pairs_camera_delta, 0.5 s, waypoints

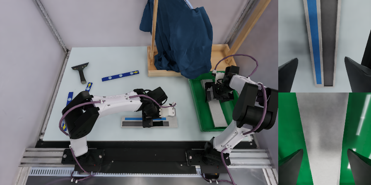R 436 44 925, 1 25 97, 100 -2 -1, 88. L 57 135 844, 35 46 82, 0 87 -49, 87. Camera 858, -2 -51 -86

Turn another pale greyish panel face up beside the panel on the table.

R: position x=+0 y=-1 z=-2 rotation rx=-0.2 ry=-0.2 rz=-0.4 grip=+1 | L: position x=+2 y=-5 z=-4 rotation rx=+0.3 ry=+0.2 rz=-0.1 grip=+1
